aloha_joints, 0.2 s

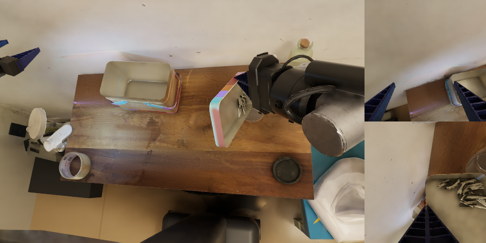R joints -11 -66 17 -119 -76 40 9, 406 -178 158, 54 52 -66, -73 -10 -68, 2. L joints -14 46 29 -131 58 88 84, 441 315 316, 78 -22 -58, -28 -96 -1, 103. Camera 161 -198 705, 24 26 -94, 7 -97 -25
[-0.249, 0.803, 0.500, -2.293, 1.015, 1.534, 1.471, 1.00, -0.198, -1.160, 0.291, -2.073, -1.328, 0.690, 0.158, 0.02]

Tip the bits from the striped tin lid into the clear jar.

[-0.249, 0.803, 0.500, -2.293, 1.015, 1.534, 1.471, 1.00, -0.146, -1.158, 0.269, -2.049, -1.400, 0.638, 0.081, 0.00]
